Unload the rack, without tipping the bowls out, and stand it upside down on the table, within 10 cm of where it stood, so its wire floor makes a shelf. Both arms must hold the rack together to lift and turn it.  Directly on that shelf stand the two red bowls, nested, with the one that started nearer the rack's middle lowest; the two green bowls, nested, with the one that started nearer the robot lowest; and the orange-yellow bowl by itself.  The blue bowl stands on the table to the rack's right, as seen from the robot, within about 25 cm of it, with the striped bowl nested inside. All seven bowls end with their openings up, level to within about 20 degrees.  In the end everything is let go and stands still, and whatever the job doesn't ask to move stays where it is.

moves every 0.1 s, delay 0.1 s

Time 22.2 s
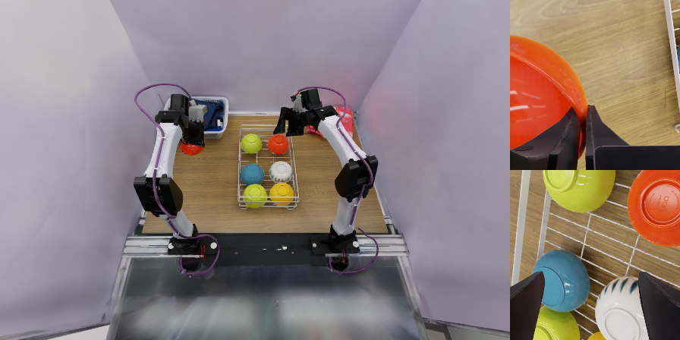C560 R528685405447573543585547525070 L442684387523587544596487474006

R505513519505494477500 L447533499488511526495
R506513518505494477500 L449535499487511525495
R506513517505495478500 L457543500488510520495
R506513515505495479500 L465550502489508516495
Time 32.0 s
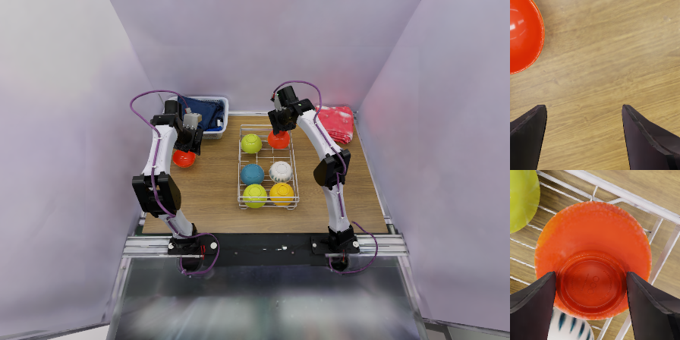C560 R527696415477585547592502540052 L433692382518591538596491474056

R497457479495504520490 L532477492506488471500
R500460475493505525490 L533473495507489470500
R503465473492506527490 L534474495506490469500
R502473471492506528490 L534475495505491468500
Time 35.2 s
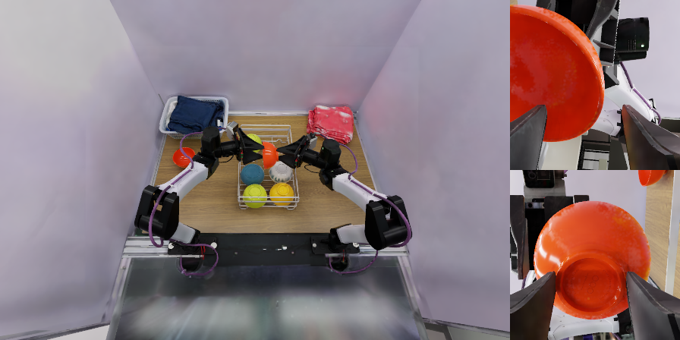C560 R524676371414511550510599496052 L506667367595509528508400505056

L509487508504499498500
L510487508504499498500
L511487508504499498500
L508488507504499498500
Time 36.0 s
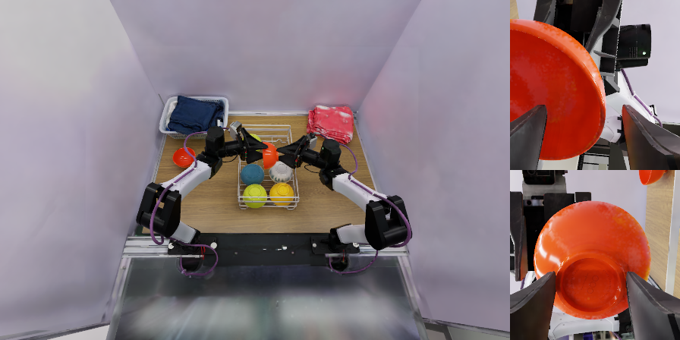C560 R524676371414511550510599496052 L509667368595509530508400505056

L503489504504500498500
L502493502
L501498501
hold
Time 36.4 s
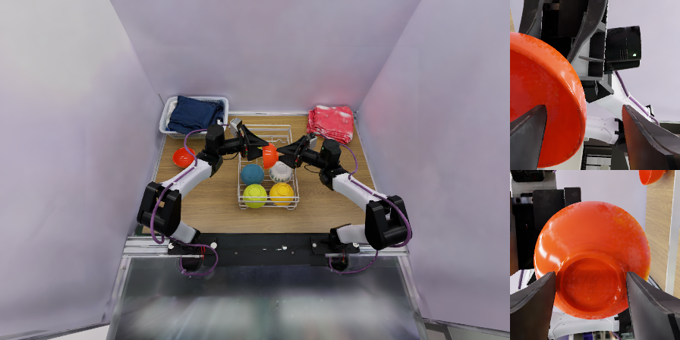C560 R524676371414511550510599496052 L510664369595506530506400501056

hold
hold
L501501501500500501460
L502501502500500501460
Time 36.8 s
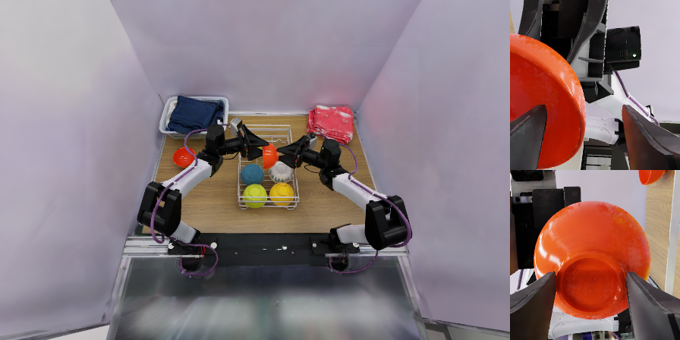C560 R524676371414511550510599496052 L510664369595506530506400501051

L501502502499500501460
L501503501499500501482
L500503500500500501489
L500501500501500500495
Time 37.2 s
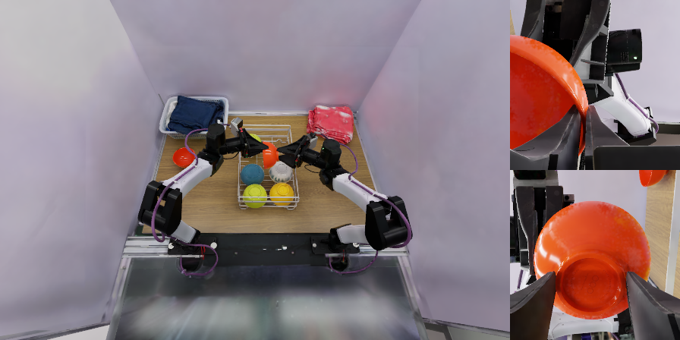C560 R524675371414510550510599497052 L510664369595507530506400502006

L500501500501500500495
L500501500501500500495
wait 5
R499501500499500500519
R500501500499500500519
R500501500499500500518
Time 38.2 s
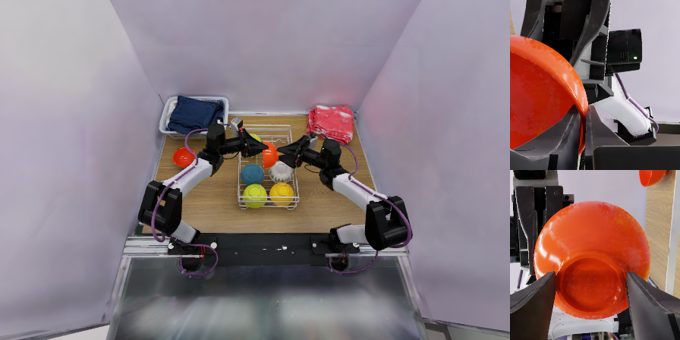C560 R524676371414511549510599496068 L510665370595507530507400501006

hold
R500500502
R500499503
R500499503
R500500503
R500500502
R502499502 L494500500
R504500502 L489500501
R508500501500500499500 L477501504499499502495
R511500500 L467502505500498504495
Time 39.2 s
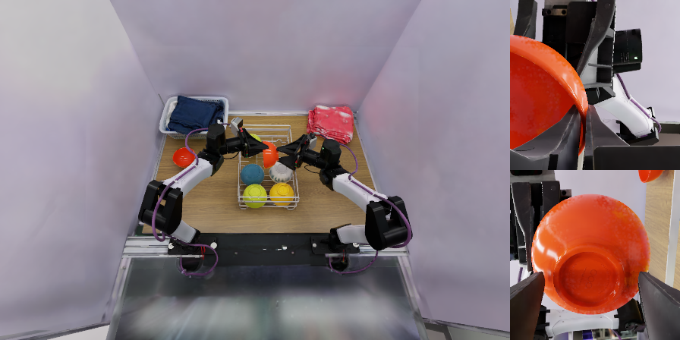C560 R524676371414511549511599496070 L510665370595506530507400501006

R514501499500498496500 L456503508502496508495
R516501497501496494500 L452502506505496512495
R514501493501494490500 L455502502507496517495
R511501489502492487500 L458500501508496520495
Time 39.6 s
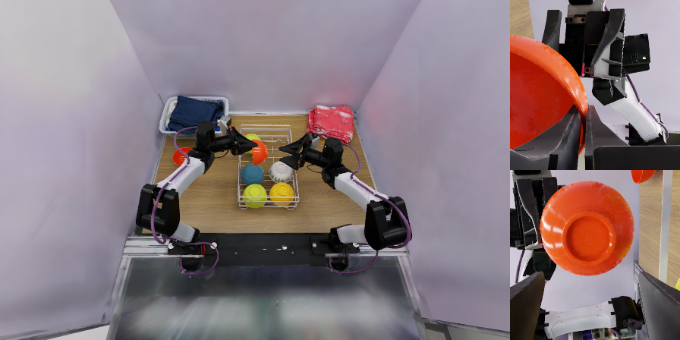C560 R527677372414515549514599494070 L498667374592513536514401500006

R508502486501490484500 L460500501509497523495
R506505484501489483500 L460503501508497525495
R505509483499488481500 L459509503506496527495
R505514481498488480500 L459513502505496529495
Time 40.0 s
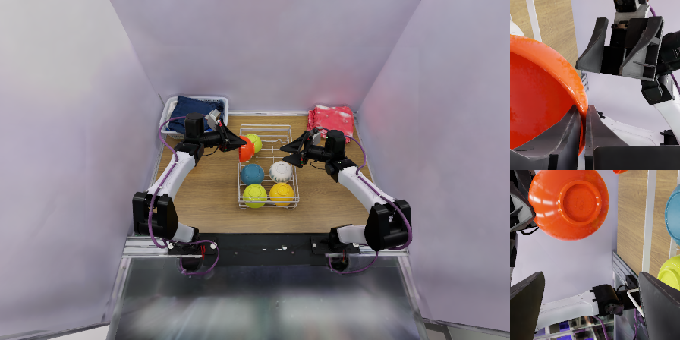C560 R528675371413525543527596497070 L487666377586527542534406492006

R504517481497487479500 L458516502504497530495
R503521480496487478500 L458519503502498530495
R504524481495488477500 L457522504501499530495
R503524480495488477500 L456525504499500530495
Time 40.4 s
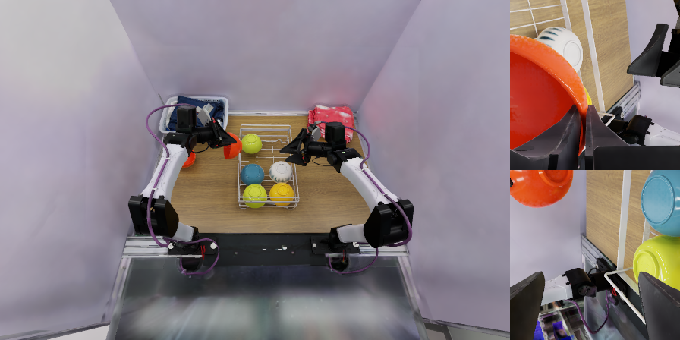C560 R529676368416540535544590502070 L477667380575545549557419486006

R504523480495488476500 L456524503498501530495
R505522480495488476500 L456522502498502530495
R506522480495488476500 L455520501498504530495
R507521480495488476500 L454520500497504530495
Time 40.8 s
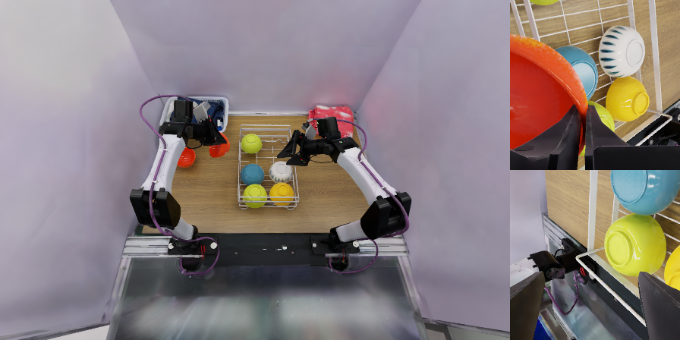C560 R527679365422557525560579506070 L467673383560563550577439484006

R508521480496489475500 L452520500497505530495
R508520480496489475500 L451520500496506530495
R508519480496489475500 L450519499495507529495
R509518481496489476500 L450518499494508529495
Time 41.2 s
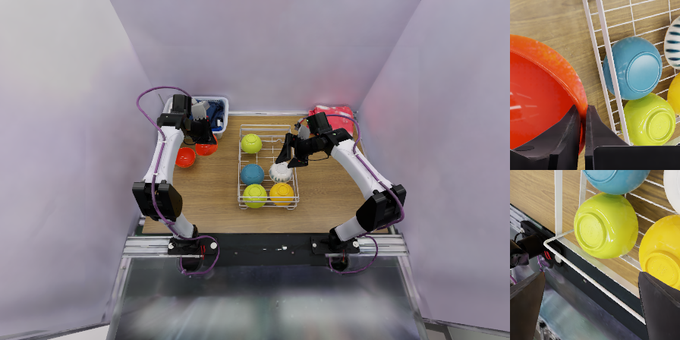C560 R527682362434573517575565512070 L456678386543577547590462480006

R510518482495489475500 L449517497493508528495
R511518481495489475500 L448517496493509528495
R511517481495489475500 L446516495492510528495
R512516481496489475500 L445514495491511528495
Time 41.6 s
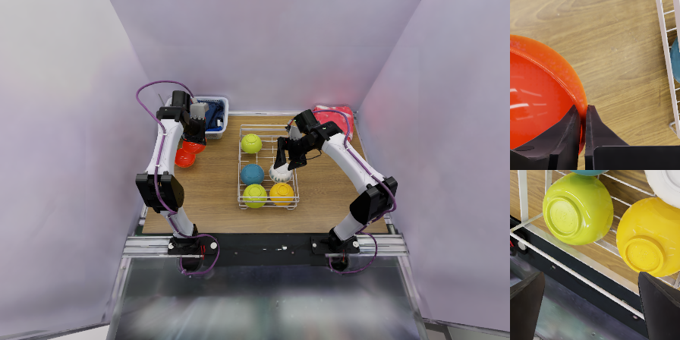C560 R526685359449585510585549520070 L444683388525587542595486473006

R513515481496489475500 L447516496491511526495
R513514482496489475500 L449519496490510524495
R514515481497490475500 L457529496491508519495
R514515482497490476500 L464536499492507516495
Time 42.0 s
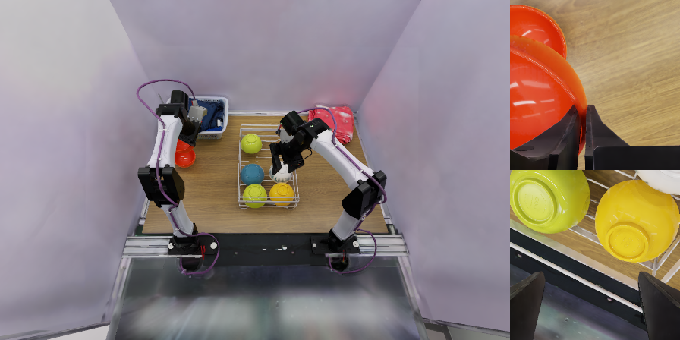C560 R525688355468595505591529531070 L430689390506593535592508462006

R515512484497492481500 L474532498494505511495
R514512487498493483500 L482536501495503507495
R514513489498494484500 L486539505497501504495
R513515489498494484500 L488543506498499503495
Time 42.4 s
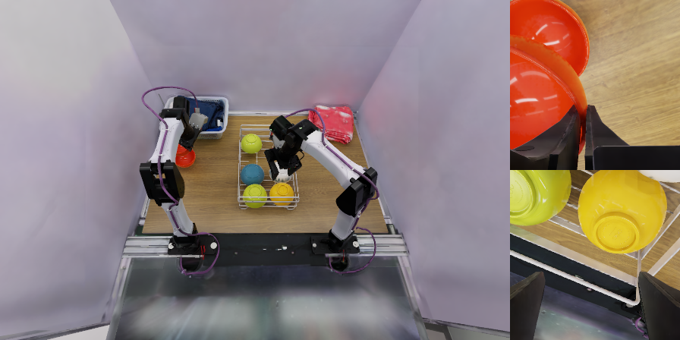C560 R525691352480598503591518537070 L426698390501595532589513457006

R511519489497494485500 L489545506498499502495
R511520490497495486500 L490540506
R512520491496496487500 L490533505
R513519491496496488500 L490524504
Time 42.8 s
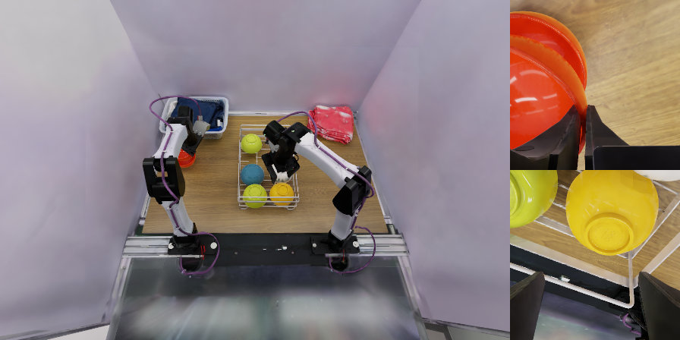C560 R525694351488599504591509541070 L426711392500595530589514457006

R513522490495497488500 L491520501
R513524490494497489500 L491517499
R513524490494497490500 L491517497498498501495
R512523491494498490500 L491516496497498501495
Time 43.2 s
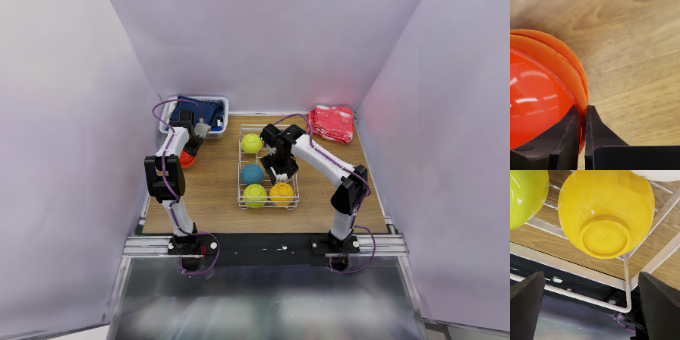C560 R525698350494600502590504543070 L426716394500595533589515457006

R511520492495498492500 L491514495497498501495
R510519492495498492500 L492512494496498501495
R511519492495498493500 L492511493496498501495
R511520492495498493500 L492511493496498501495
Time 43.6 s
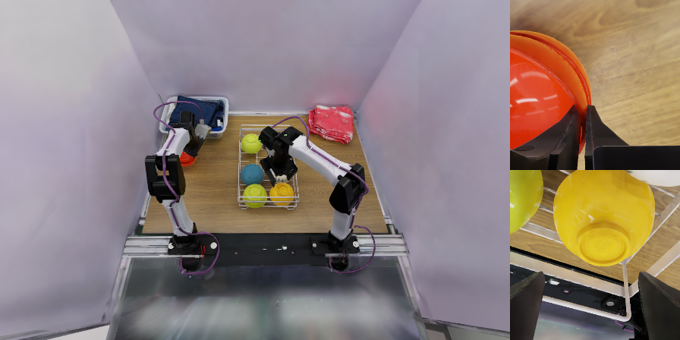C560 R525701350496600502590503543070 L425718395499594533589516457006

R511519492495498493500 L492511492496498500495
R511516492496498493500 L493510492495498500495
R511513492496498494500 L493509491495498500495
R511511492496498494500 L493508492495498500495
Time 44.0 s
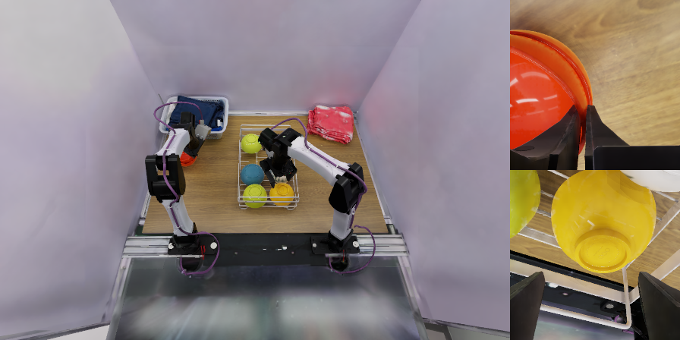C560 R525703350497600501590502543070 L425719395499594533589516457006

R511510492496498494500 L493507492496498500495
R511510491496498494500 L493506492496498500495
R510508492496499494500 L494506492496499500495
R508506494497499496500 L496505493496499500495
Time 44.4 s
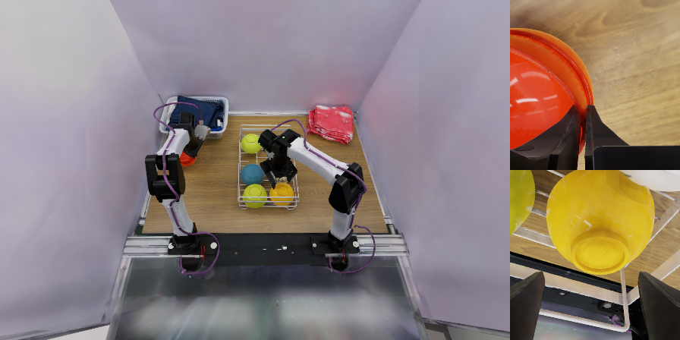C560 R527705349500600500590501544070 L424720394499595533590516458006

R505502496498500497500 L499504493497500500495
R505500496 L500502495
R503499497 L500500497
R502499498 L500499498
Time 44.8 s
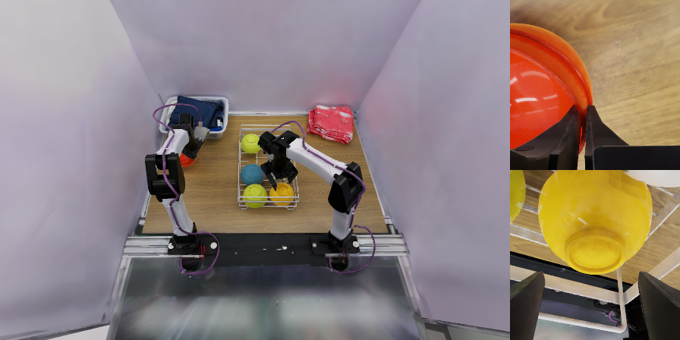C560 R528706348502600498590499544070 L423721393499595530590515458006

hold
hold
hold
hold
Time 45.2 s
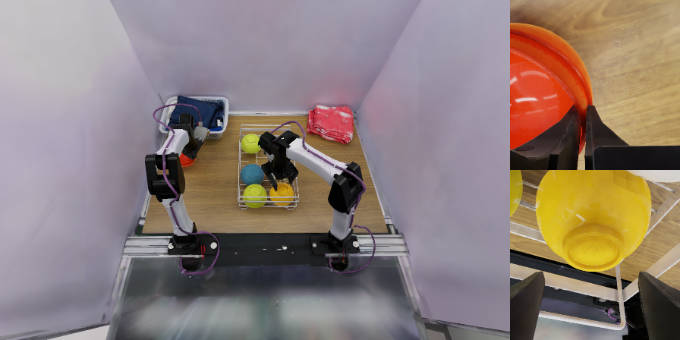C560 R528706348502600498590499544070 L423721393499595530589515458006

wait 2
R500502500 L500499500500500500529
R501503499 L500499500500500500529
R501506499 L500499500500500500525
R500507500
R499508502 L500497500
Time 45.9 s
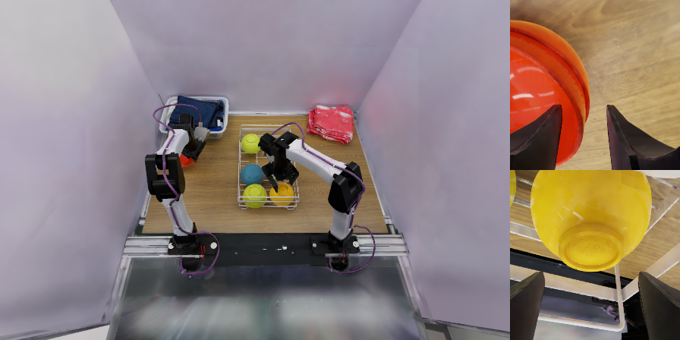C560 R529707347504600496590498544070 L423721393499596529589514458034

R497509503502500503500 L500495500
R496508504503500504500 L500489499
R495508506504500504500 L500482499
R494506506504500504500 L500473499
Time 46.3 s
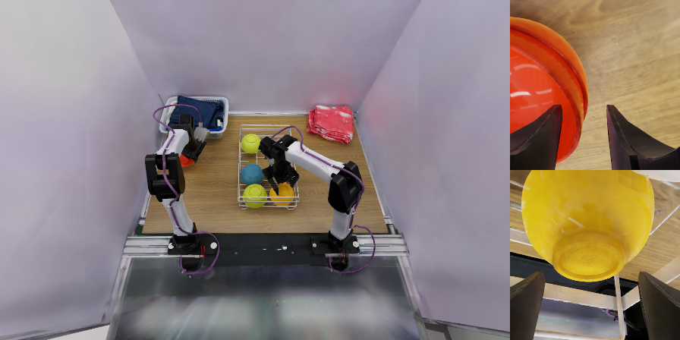C560 R531711345506600494589497545070 L424721392499596528589514457034

R494503507504500505500 L500465501503500500500
R494501507504500505500 L500460504505500500500
R495500506504500504500 L500460504505500500500
R495499505503500504500 L500467503505500500500
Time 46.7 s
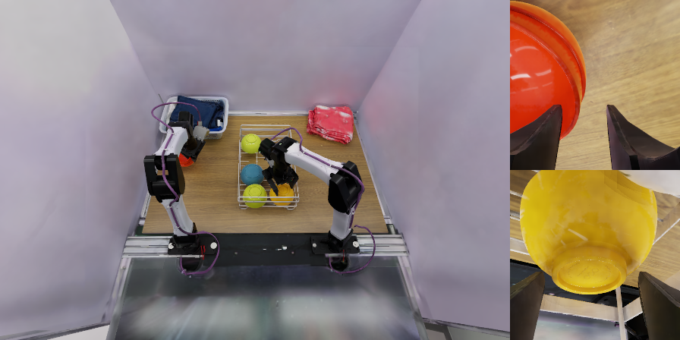C560 R530714346505600494590498545070 L424717390499597526589513457034

R495498505503500504500 L500472502504500500500
R495498505503500504500 L500476502504500500500
R496499505503500504500 L500475504504500500500
R496499505503500504500 L500474505505500500500
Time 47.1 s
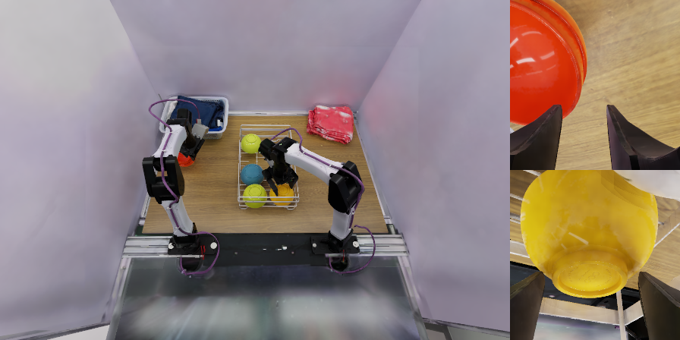C560 R530714346505600495590498545070 L424713389499597525589512457034

R496499505503500503500 L500473505505500500500
R495498504503500504500 L500474505505500500500
R495497505503500504500 L500477505505500500500
R496497505503500504500 L500480506505500500500
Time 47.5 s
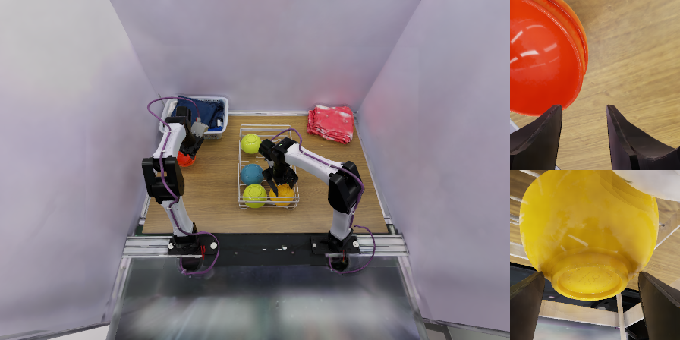C560 R530715346505600495590498545070 L424710389499597525589512457034

R495497505503500504500 L500482506505500500500
R495497505503500504500 L500483506506500500500
R495497505503500504500 L500483507506500500500
R496497504503500503500 L500483507506500500500
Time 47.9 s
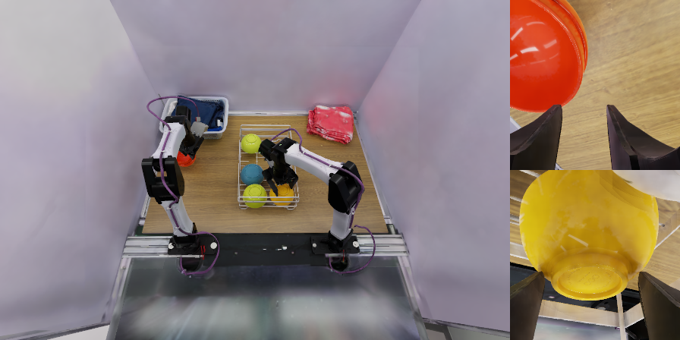C560 R530715346505600495590498545070 L424709389499597525589512457034

R496497503502500503500 L500485507505500500500
R498497501 L500489506504500500500
R500497500 L500496502
R501498498
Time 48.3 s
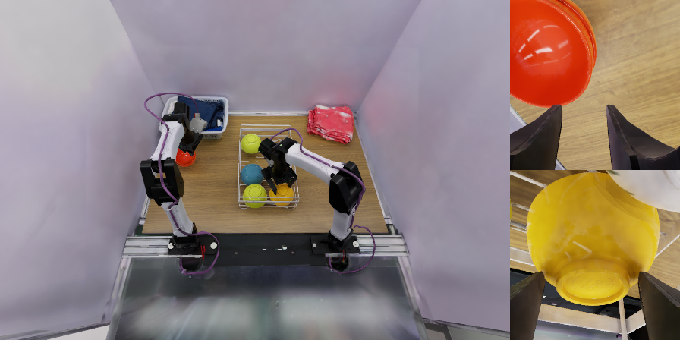C560 R529715347502600498590499544070 L424704391498595530589515458034

R501498498 L500503499
R501499498 L500503499
R501499498 L500503499
R502500498 L500503499
R502500498 L500503499
R502500498 L500502499
R501500498 L500503499
R501500498 L500503499
R501500498 L500503499
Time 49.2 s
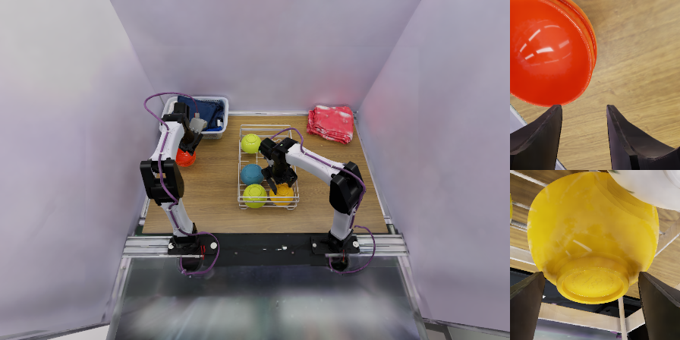C560 R529714347502600498589499545070 L424704391498595530589515458034

L500502499
L500502500
hold
hold
R500500500500500500460 L500501500500500500523
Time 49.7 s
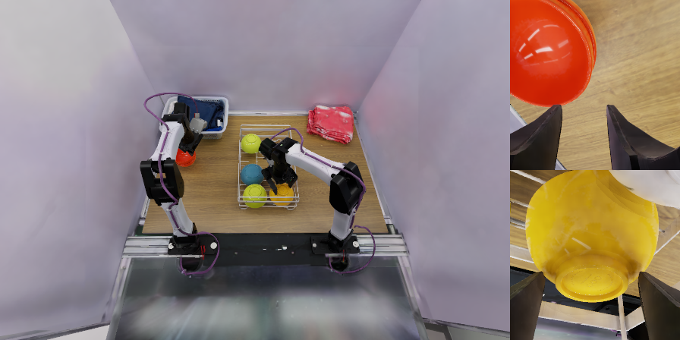C560 R529714347502600498589499545070 L424704390498595530589515458034

R500500500500500500460 L500501500500500500523
R500500500500500500460 L500501500500500500516
R500503501499500499460
R500503502499501499460
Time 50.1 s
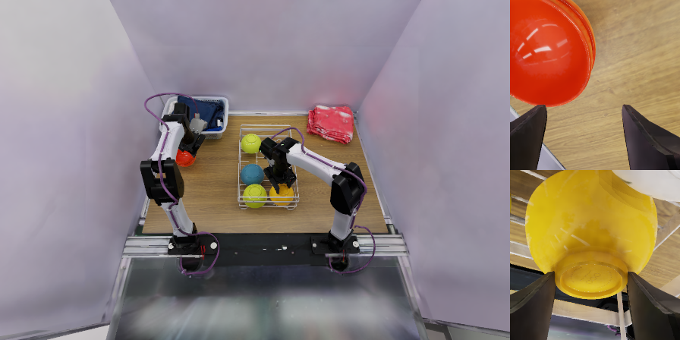C560 R529713347502600498589499545052 L424705390498595530589515458056

R499503501499500499460
R499502500
R499501501
R499498501
R499494502
R498488503
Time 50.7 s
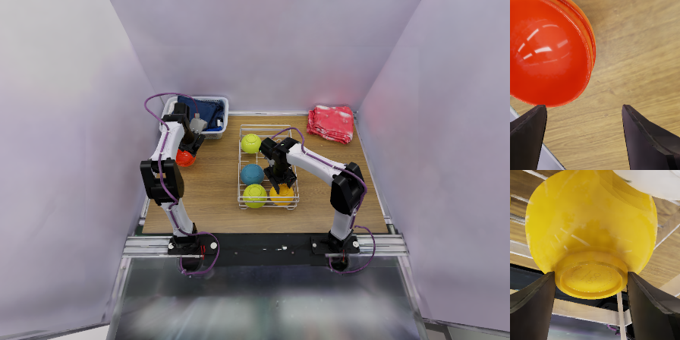C560 R529713347502600498589499545052 L424705390498595530589515458056

R498481504
R497476505 L500494498
R497476506 L500488496
R497476507500500500490 L501475492
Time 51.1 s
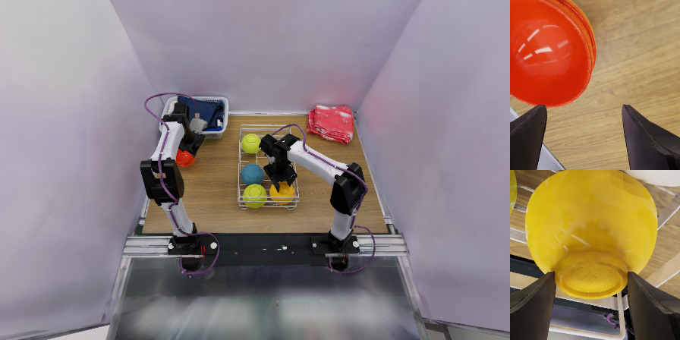C560 R529708347502600499589499545052 L424705390498595530589515458056

R497476507501500500490 L502462487500499498500
R498471507503500503490 L507451485502497495500
R498467507504501505490 L512447483503495491500
R499465507505503509490 L521457482503492484500
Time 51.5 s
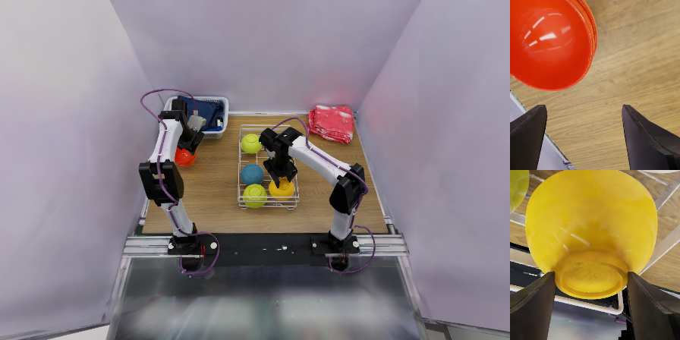C560 R528700349500600500589500545052 L424697389499595531590514458056

R500461508505506512490 L528468483503490479500
R500463511503511516490 L533478485502489474500
R499463513501514519490 L536482487502488472500
R496469514499517521490 L538484488501489470500
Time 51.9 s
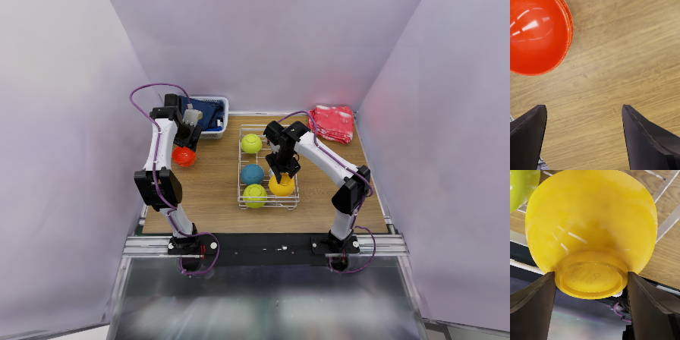C560 R529693350492600501591507540052 L429688385511593536594502466056

R494474513497518522490 L539486489500489469500
R492477512498517524490 L540485492501490468500
R490477512499517526490 L541483494502491467500
R490480511501516528490 L541481495502492467500
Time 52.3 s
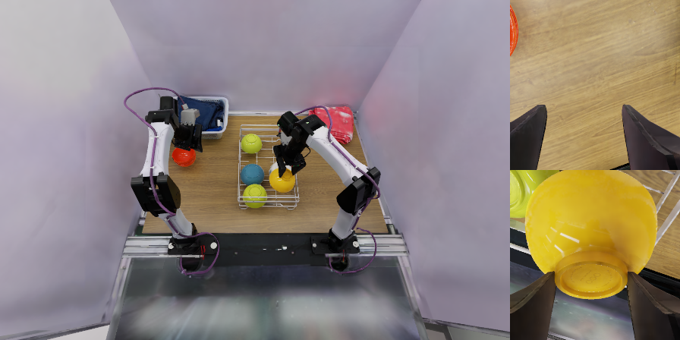C560 R530687353474596499594526522052 L438685381532587538594475478056

R489482511502516529490 L541478497502493467500
R487484513503515530490 L541477498501495467500
R486483516504514531490 L541478498500496466500
R484481518505512532490 L541477497499498466500
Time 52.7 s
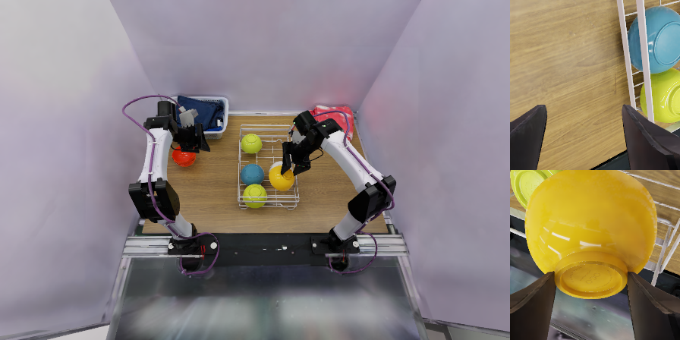C560 R532685353456590502590543508052 L446683379549577541587453484056

R484481519505511533490 L541476496499499466500
R483480520505510533490 L541474496499501466500
R482478520506509534490 L541473495498502466500
R482476521506507535490 L542471495497504466500
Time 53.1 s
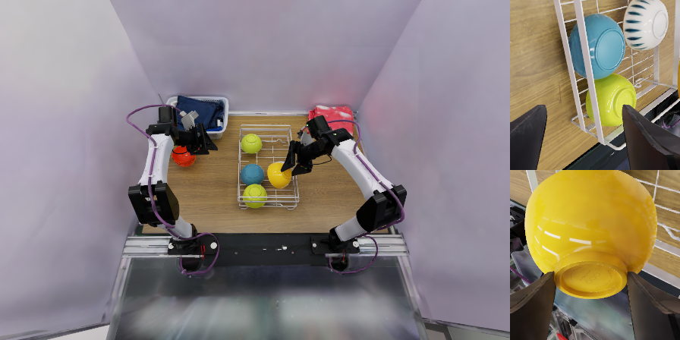C560 R531685355437577509577563496052 L455680378567562541571431489056

R482475522507506536490 L543471494496506466500
R482473523508504536490 L544470492496509467500
R482472523508502535490 L545469490495512468500
R482469522509500534490 L544467490495514469500
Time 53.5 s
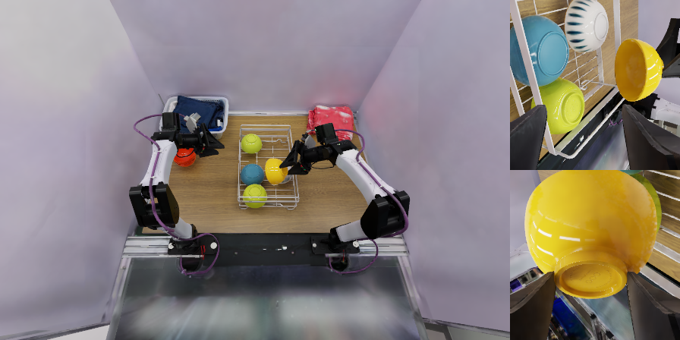C560 R529685358420559515557581488052 L464677377582544538549413493056

R483467522509498533490 L542467489494515470500
R485467520510496531490 L539470488493516473500
R486467519510495530490 L536471488493516475500
R488471518509494526490 L537472488494515479500
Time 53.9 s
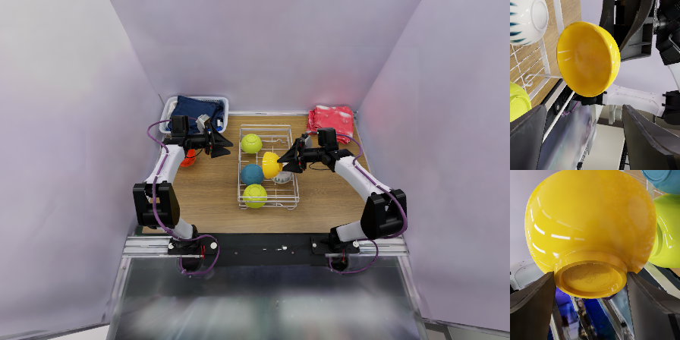C560 R525682363409536518535593488052 L475673375593524527526403497056

R490476516507494522490 L540475488495514482500
R494479513507494517490 L545477488497512487500
R496481509507495513490 L548479489498510491500
R498484506507496510490 L538485493499507494500
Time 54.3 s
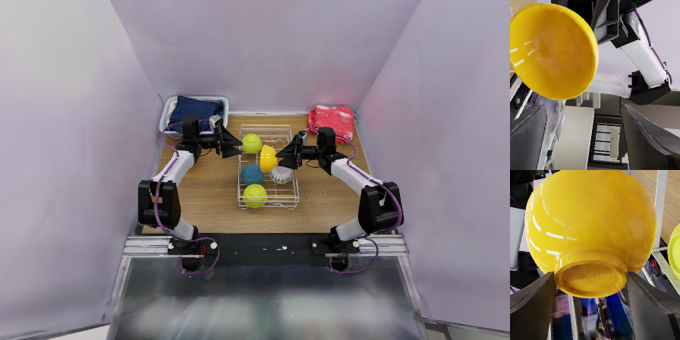C560 R522679366403520517518598490052 L487668371598510516510401500056

R500488504506497507490 L536492497498503497500
R501492504505498505490 L533498501497500498500
R501495504504498504490 L533502503497499499500
R501496504504498503490 L529503503
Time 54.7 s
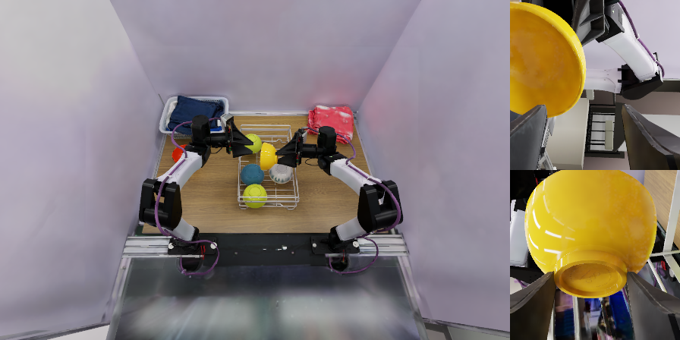C560 R521676367402514515513599493052 L499663369599506512506400498056

R501498503504499502490 L525504504
R501497502504499502490 L521503505
R501497501503500501490 L520502504
R500498501 L519501503
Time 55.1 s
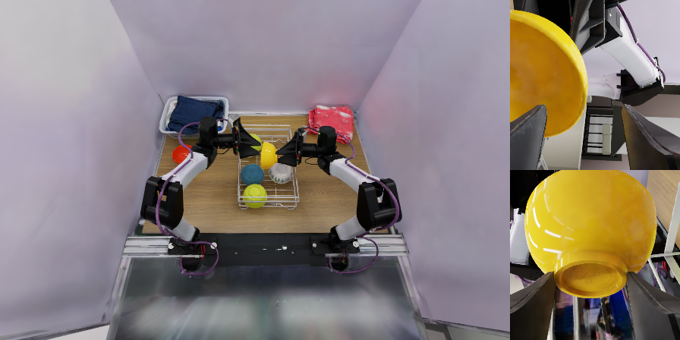C560 R521676367402512514511599495052 L503664368599507512507400500056

L517500503
L514499504
L514499504
L515498503
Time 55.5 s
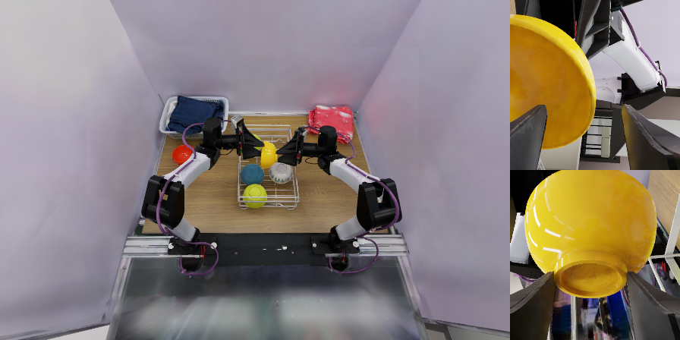C560 R521675368402511514511599496052 L506665368599507512507400501056

L516497502
L514496503
L511496504
L508495504
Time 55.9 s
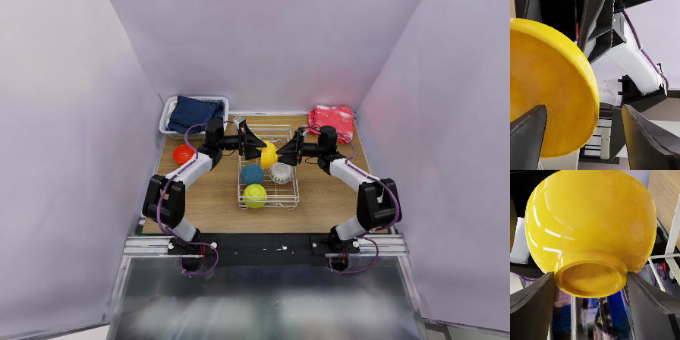C560 R521675368402511514511599496052 L508666368599508512507400502056

L508494504
L508494503
L508494503
L507495502
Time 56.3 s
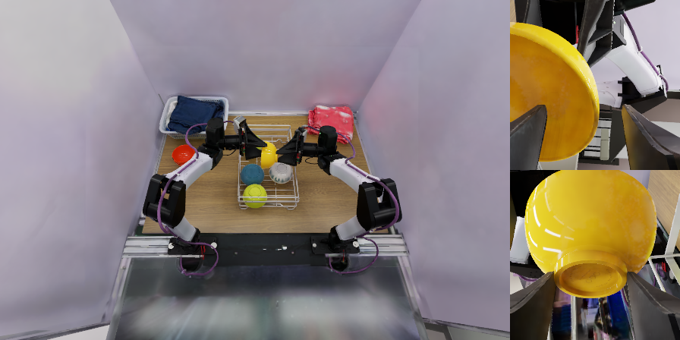C560 R521675368402511514511599496052 L509665368599507512507400501056

L504497501
L502499501
hold
hold
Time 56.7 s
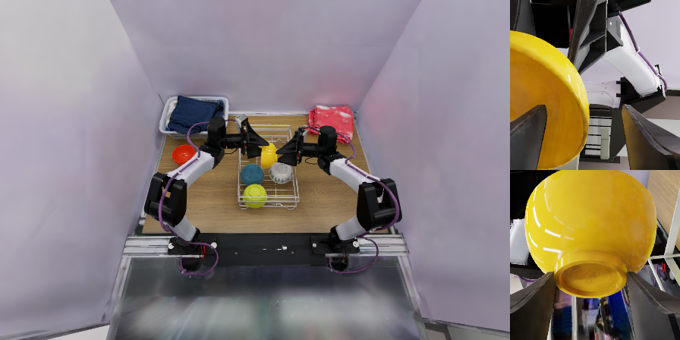C560 R521676368402511515511599496052 L510664369599506512506400500056

L499500502500500500460
L498499505500500500460
L498499504500500500460
L498500503500500500482
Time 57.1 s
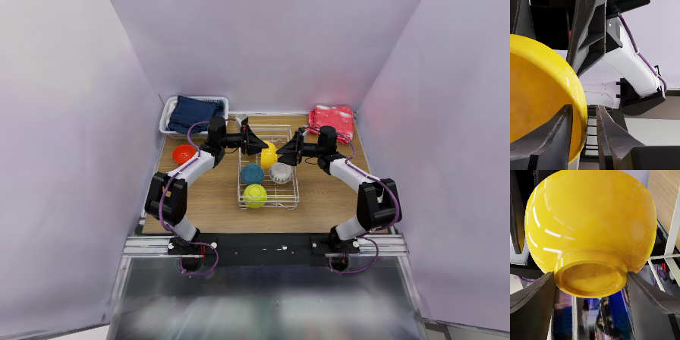C560 R521676368402512515511599495052 L511664369599506512506400500015

L499500500499500501489
L499499500500501500495
L499499500500500500495
L498499500500500500495
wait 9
R500499500501500500519
